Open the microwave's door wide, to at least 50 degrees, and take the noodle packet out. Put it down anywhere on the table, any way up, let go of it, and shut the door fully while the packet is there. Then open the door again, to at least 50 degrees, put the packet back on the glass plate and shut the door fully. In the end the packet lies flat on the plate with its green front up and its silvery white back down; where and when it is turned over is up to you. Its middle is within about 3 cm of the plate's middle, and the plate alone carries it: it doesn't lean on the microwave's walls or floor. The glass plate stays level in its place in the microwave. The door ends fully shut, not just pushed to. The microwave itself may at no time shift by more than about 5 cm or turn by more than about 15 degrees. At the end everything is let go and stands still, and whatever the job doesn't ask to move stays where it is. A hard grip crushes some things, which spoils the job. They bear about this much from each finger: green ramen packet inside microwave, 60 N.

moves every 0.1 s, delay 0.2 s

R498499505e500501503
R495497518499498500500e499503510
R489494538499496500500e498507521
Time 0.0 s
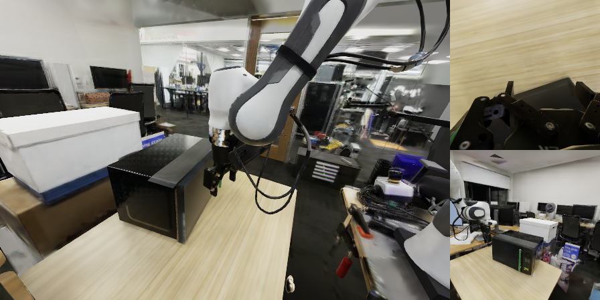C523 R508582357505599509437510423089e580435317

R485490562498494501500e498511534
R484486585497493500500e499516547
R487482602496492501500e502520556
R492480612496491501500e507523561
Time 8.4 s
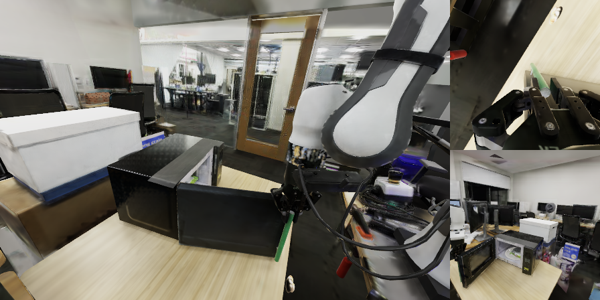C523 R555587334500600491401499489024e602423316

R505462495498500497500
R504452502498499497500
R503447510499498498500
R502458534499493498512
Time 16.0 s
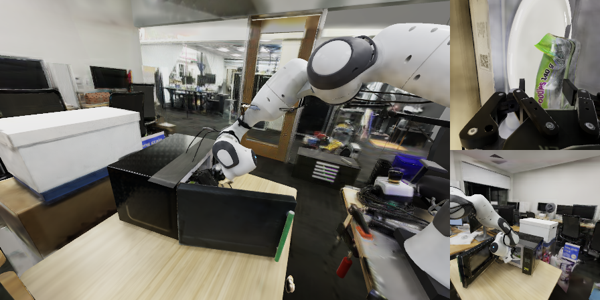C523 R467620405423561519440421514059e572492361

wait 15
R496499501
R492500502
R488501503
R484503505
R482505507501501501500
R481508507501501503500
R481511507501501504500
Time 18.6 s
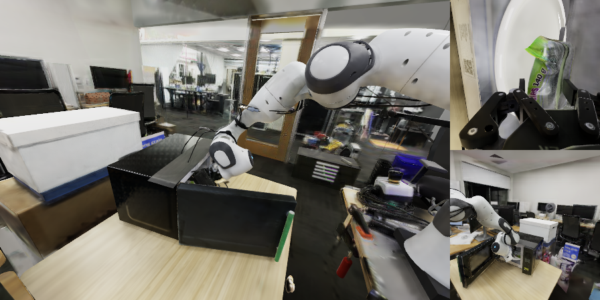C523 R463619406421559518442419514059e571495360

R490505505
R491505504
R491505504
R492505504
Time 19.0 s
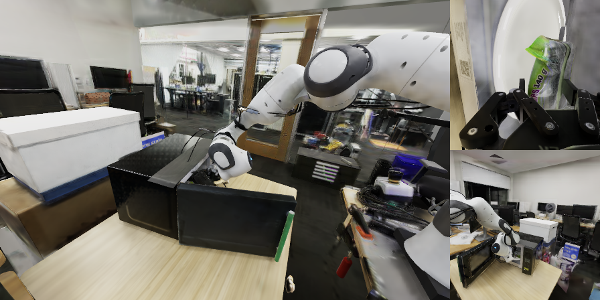C523 R462620406421558518443419514059e571497360

R495504503
R497502503
R500502502
R502502501
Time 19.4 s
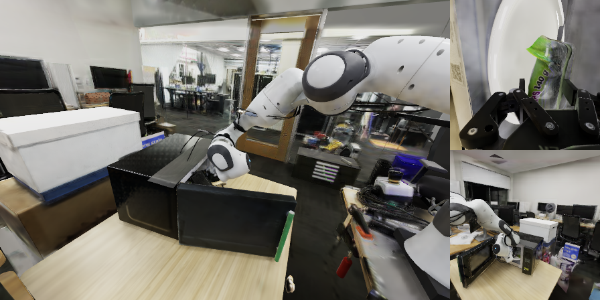C523 R459621407420556519445417513059e570500360

R502501500
R503501500
R503501500
R503501500
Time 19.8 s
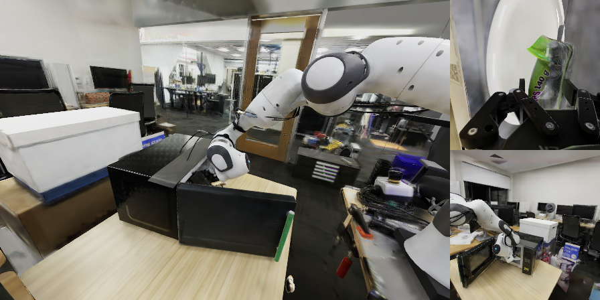C523 R459621407420556519445417513059e570500359

R502501500
R502500500
R502500500
R502500499
R502500499
R502500499
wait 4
R501500499500500499460
R501500499500500500460
R501500499500500499460
R502500499500500499460
R502500499500500499460
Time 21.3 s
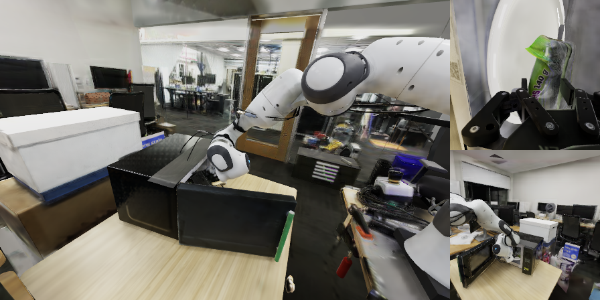C523 R459621407420556519445417513053e570500359

R502500499500500499460
R502500499
R502501499
R502501499
R502501499
R504499497500500500490
R507497496500500501490
R515491492501500503490
R522486488502499505490
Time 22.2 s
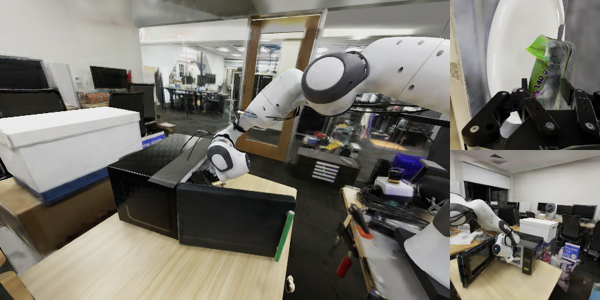C523 R459621407419556519446417513052e570500359

R532479483503497506490
R539474479503495507460
R544469475503494508460
R546464471504492508460
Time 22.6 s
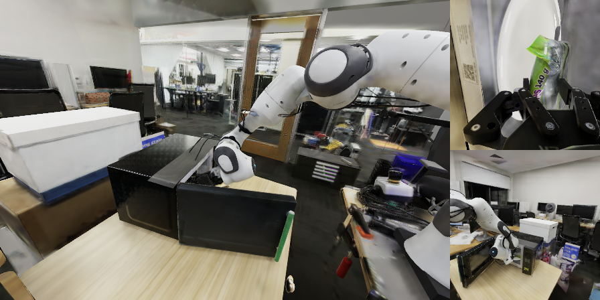C523 R464620405416551519450414513047e573495362

R536463473504492508460
R526462476504492507460
R511465481504494505460
R500469486504495504490
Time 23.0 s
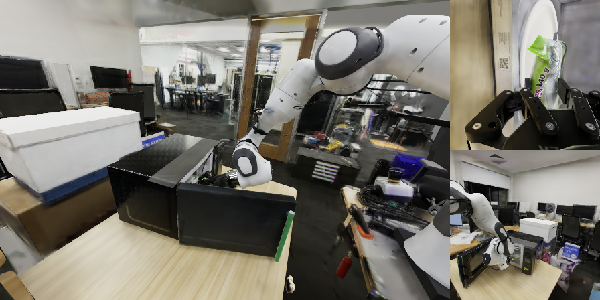C523 R478617400413546517455411511043e580485367

R493473489503495503490
R490476492503496503490
R489478494503496503490
R489480495503496503490
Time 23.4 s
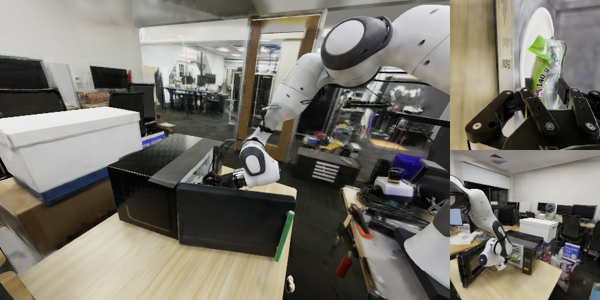C523 R482614398412545515456411510043e582480368

R491483496503497503490
R495488499502498502490
R499494500
hold
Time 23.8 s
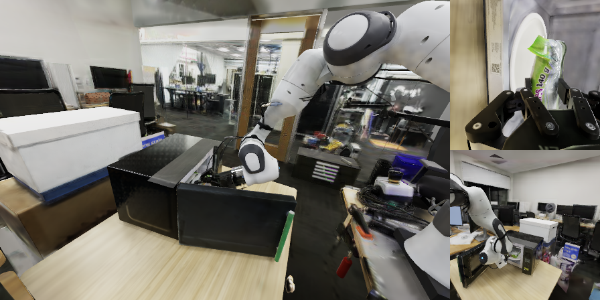C523 R479610396411543514457410507043e583478367

R501501501
R500502500
R499502500
R498502500
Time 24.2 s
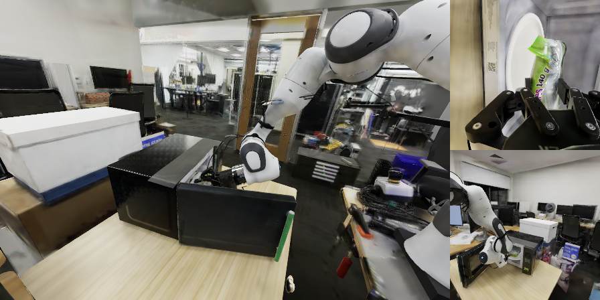C523 R479609396411543513458410506043e583477368

R498502500
R499502500
R499502501
R499502501
R499502501
R499502501
R499502501
R499502501
R499502501
R499502501
R499502501
R506500499500499500490
R514498497
R534492493500496500490
R554486489500494500490
R572477488499494500490
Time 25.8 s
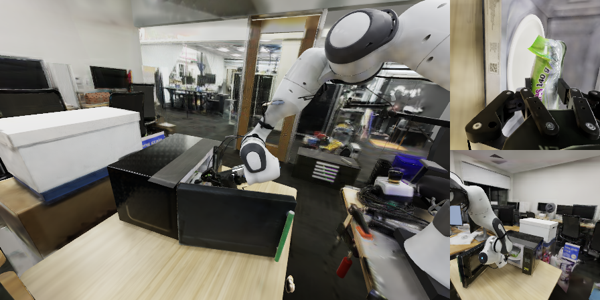C523 R480609395410543512458410506043e585477368

R582468488497495500490
R586461489491498501490
R586456488486501501490
R580456493478506501490
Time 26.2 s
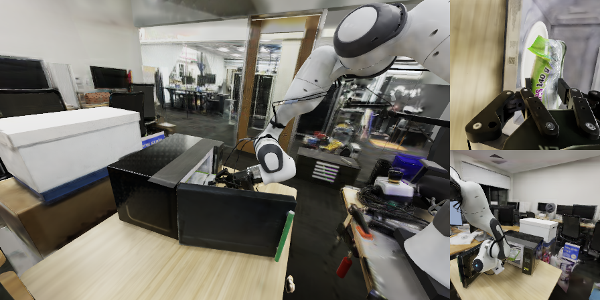C523 R498608394410542506458409503043e593471371

R575457498472510501490
R561464510465515502490
R550470520459518502490
R539477530455520502490
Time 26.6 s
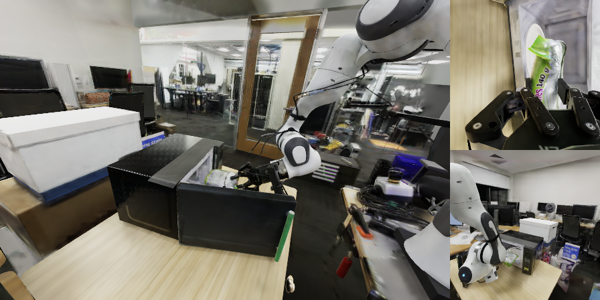C523 R518601395409542503459411520043e605461372

R532482535452521503490
R528485540451522503490
R526487544450522503490
R525489547450522503490
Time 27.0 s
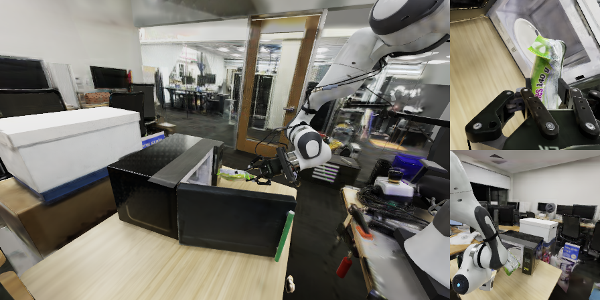C523 R532596405409542502470432567043e615457372

R524492548449523503490
R523500548448522504490
R523507547447521506490
R523516547446520508490
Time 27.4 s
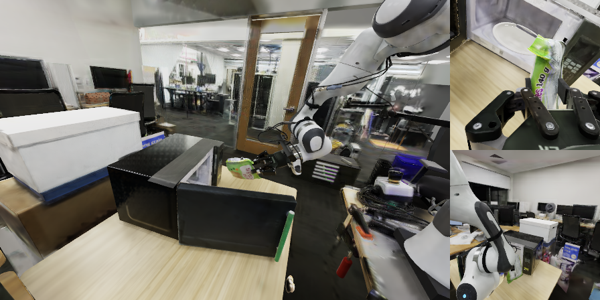C523 R540593419409542501489473596043e620458373

R523522548445520509490
R523526549444520510490
R522527551443520510490
R522527552443519511490
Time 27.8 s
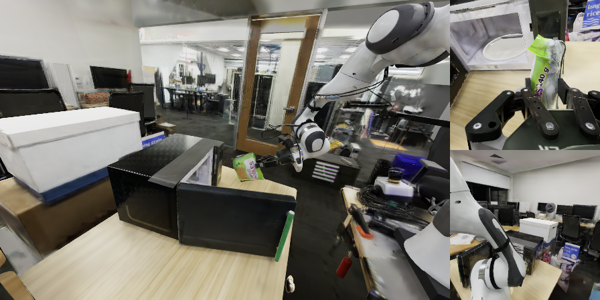C523 R548596432407538499510526596043e624466378

R522526553443519511490
R518528549444518511490
R514530544446517510490
R505534532451515509490
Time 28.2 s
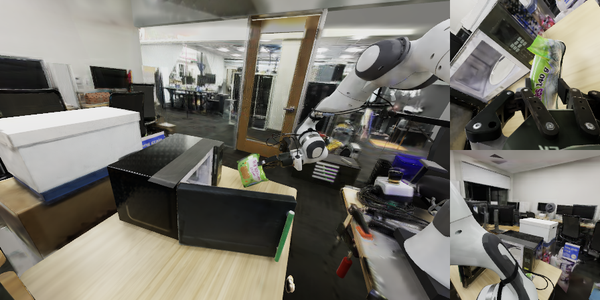C523 R555604446404529500523575563043e628482383

R498536522455512507490
R494534513466508505490
R494531510476505503490
R494524508486503501490
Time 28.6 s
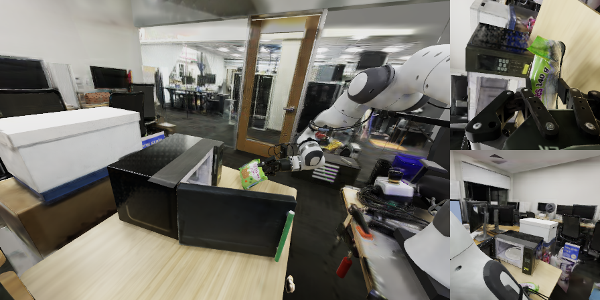C523 R558613453403524502524595521042e630497385

R496518508492501500490
R498516506496500496490
R499515504498500494490
R500519502498500491515
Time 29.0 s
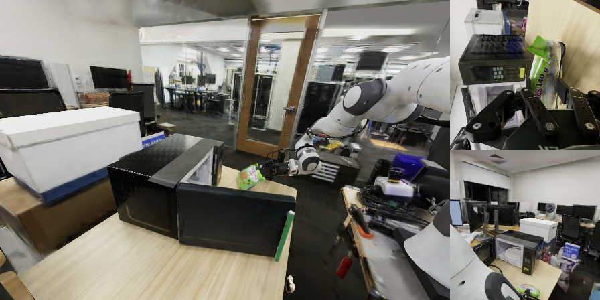C523 R557620455403522502522597501042e630507385

R501523502499500487515
R504528501499500483517
R506526500498500482511
R514513500498500486500
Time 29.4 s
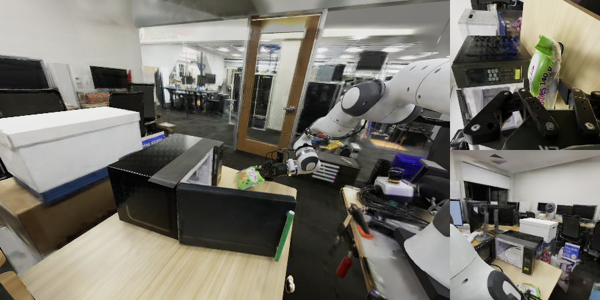C523 R557623456404528502528596501052e628507385

R523501500498500489500
R532480501498501490500
R538465499497501489500
R536445497497502486500
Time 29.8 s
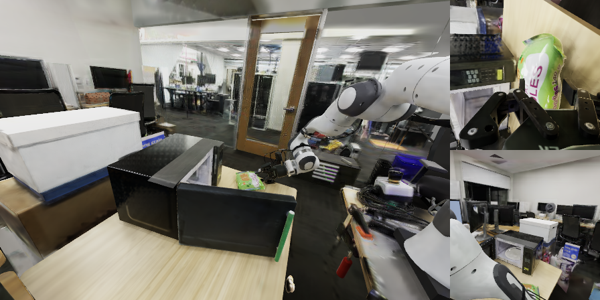C523 R559629456408539501539592502059e625505385

R533431494497502483500
R522421490497502480500
R514416485497501477500
R505414482496501474500
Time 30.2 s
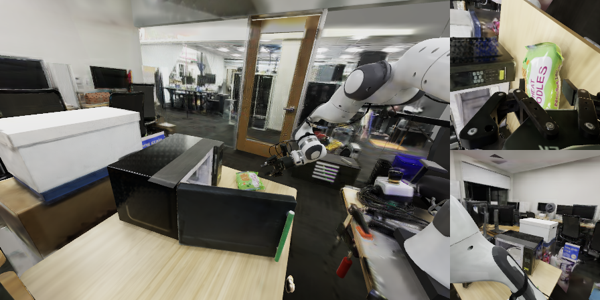C523 R568617460413549502549587502059e625490384

R501414480496501473500
R501429480497502477500
R504444480498503482500
R509468481498504489500
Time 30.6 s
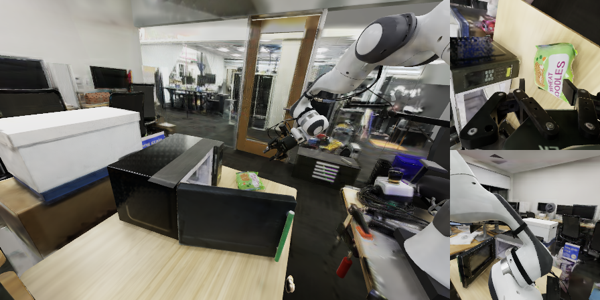C523 R568593460426568500568574502059e618465377

R513486484498504493500
R514497487498503496500
R512500490498503497500
R508499492498503498500
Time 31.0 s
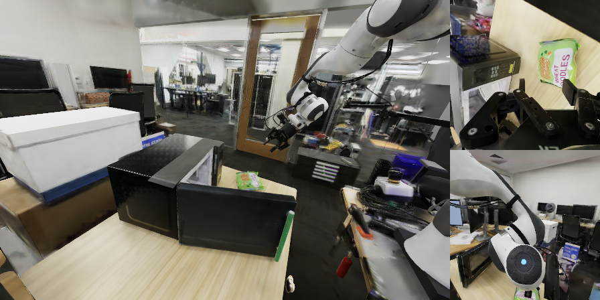C523 R567582458434575501575566502059e613453369

R506497494499502498500
R504495495
R502495497
R501496498
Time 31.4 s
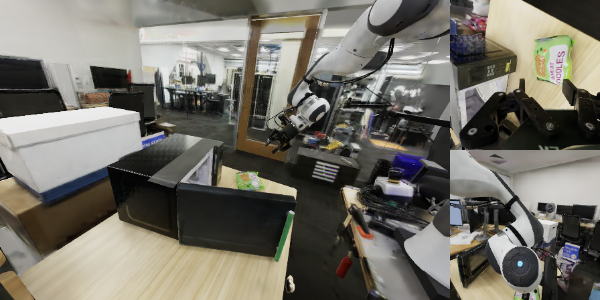C523 R569583456435576500576565500059e613453369

R500498499
hold
hold
R500502501
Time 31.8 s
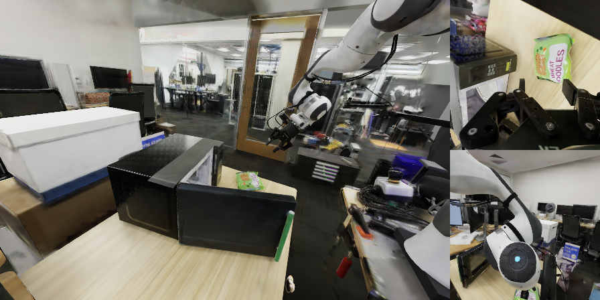C523 R570582455436577501577564499059e614451368

R500502501
R500502502
R500502501
R500502501
R500502501
R500502501
R500502501
R500502501
R500502501
R500502501
R500501502
R500501502
R499500502
R499500502
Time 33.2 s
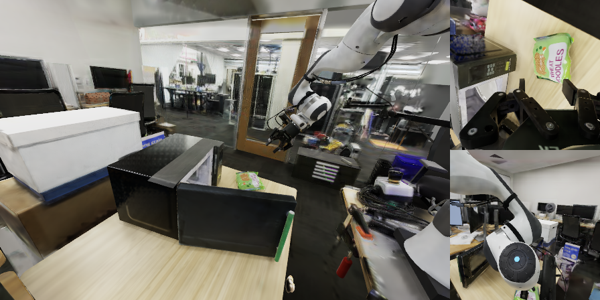C523 R570582455436577501577564499059e613451368

R497499500501499500500e499500500
R491497492503494499500e497496496
R482494480505487498500e493490491
R472490465509478496500e488483483
R463484449512469494500e485474473
R458478431516461493500e484464463
R457472417518454493500e485457453
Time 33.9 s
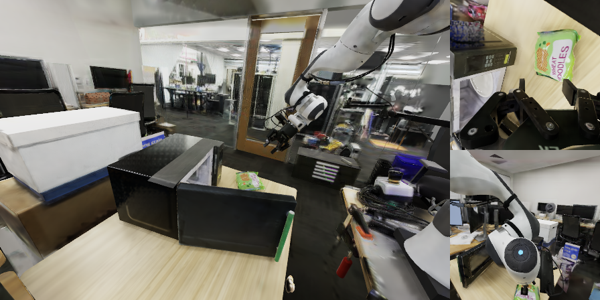C523 R565583451439579496578561513059e611450366

R459469403520448494500e487452444
R465468393522442495500e492450437
R473469386523437496500e498450431
R482470381523433498500e505451427
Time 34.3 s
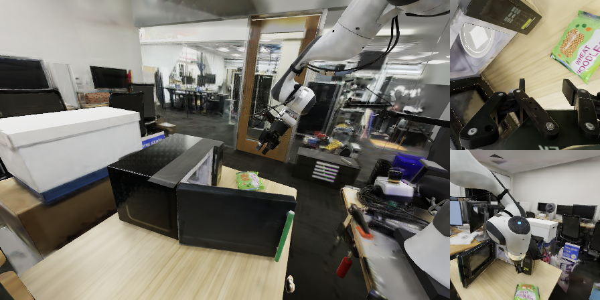C523 R550578430450585483565550558059e604442356

R491471379523430499500e513453425
R501472379523427500500e522456423
R510474382522426502500e530460424
R519476388520425503500e537465426
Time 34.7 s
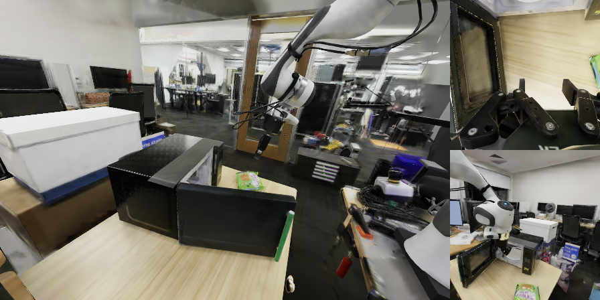C523 R540572397469591474510530595059e602431339

R526479395519426503500e544470430
R532483405517429504500e549475436
R536486415515432504500e553480442
R539488426513436504500e554485449
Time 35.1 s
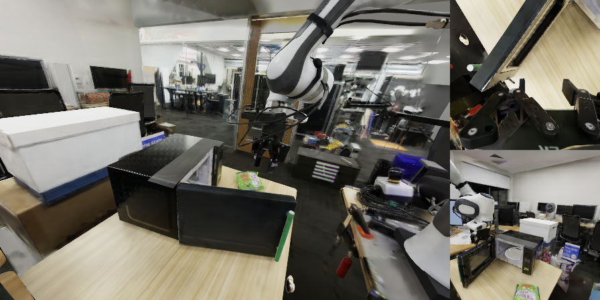C523 R540568369486596475447514584059e606423323

R539490437512442503500e554489456
R537492448510449503500e552492463
R533494458508457503500e547495469
R528495468506466503500e541497476
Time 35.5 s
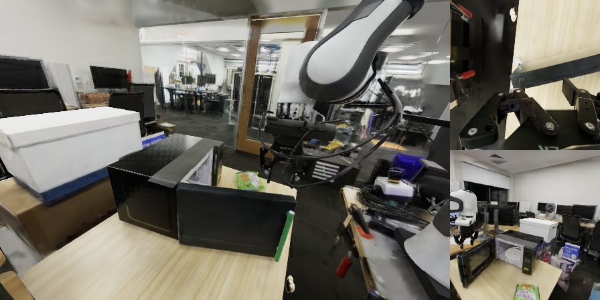C523 R547566346498599483406504533059e617419310

R522495479504477503500e533499482
R516495488502486502500e525499487
R512496494501492502500
R509496497501496501500
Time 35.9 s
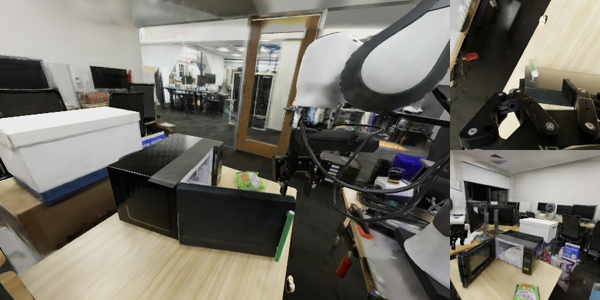C523 R553566335502599490400502496059e626417304

R508497498501497501500
R508497498
R508497498
R507497498
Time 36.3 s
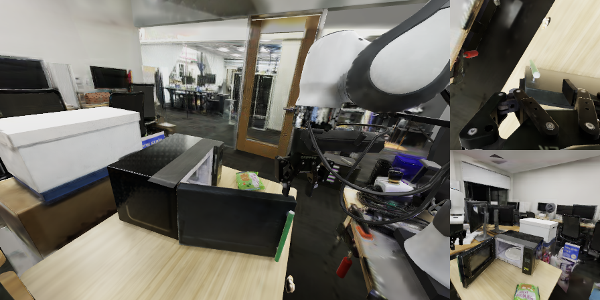C523 R554565334502600491400501491059e627417303

R505497499
R503498500
hold
hold
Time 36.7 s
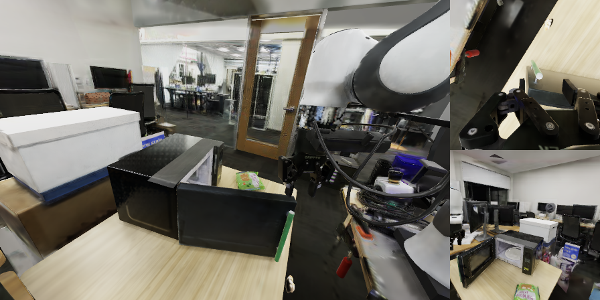C523 R556565333501600491401500490059e630417302

hold
hold
hold
hold
hold
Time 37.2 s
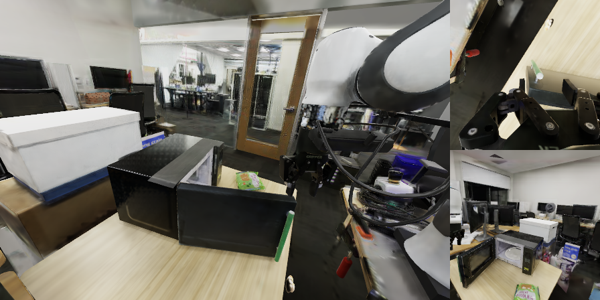C523 R556564333501600492401500489059e631417301

hold
hold
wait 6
R498500500
hold
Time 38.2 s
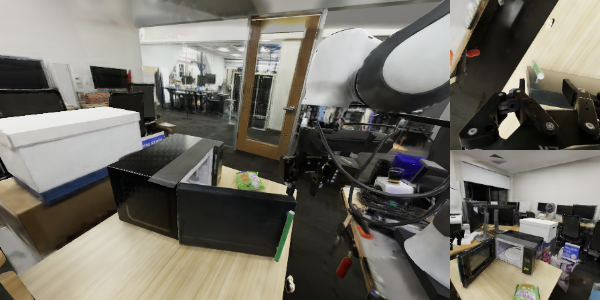C523 R557565334501600491401500489059e631417301

hold
hold
hold
hold
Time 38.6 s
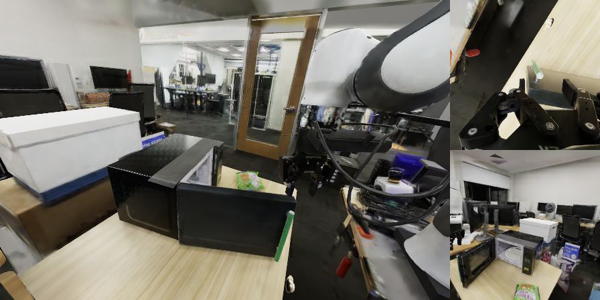C523 R556565334501600491401500489059e630417302

R499510498500500500495
R498521495499500501495
R498537496499500501491
R499549496499501500495
R497555497499501499492
R494555499499501499495
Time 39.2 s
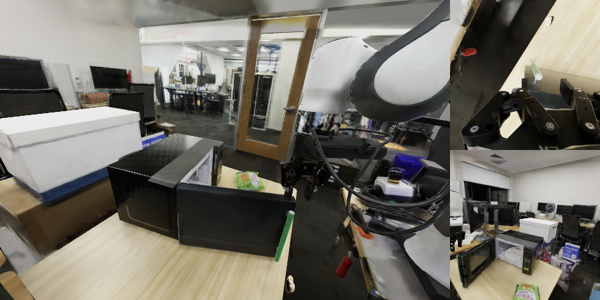C523 R555568334500600492401499489052e626417303

R492545499
R492534498
R494521498500501500489
R496510499500501500489
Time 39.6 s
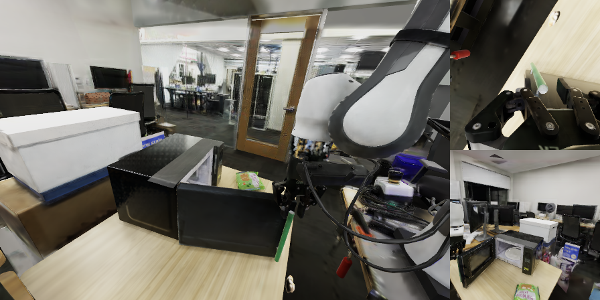C523 R555584333501600491401500489044e607421311

R497503499500501501460
R498499499500501501468
R499499499500501501469
R497498500501501502479
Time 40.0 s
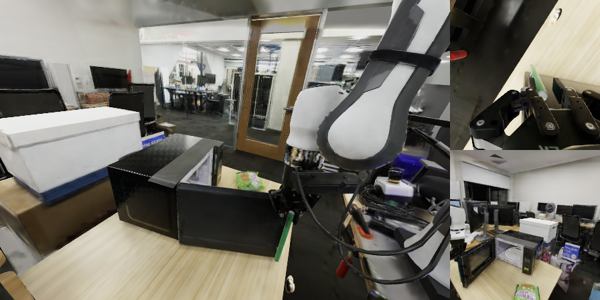C523 R554588333502600491401501489027e600424314

R497495500501501502485
R497495500501501502485
R497495500501501502485
R497495500
R497495500
R497495500
R497495500
R499494507501499502490
R501493514501497502490
R504492532501492502490
R507491549502488502490
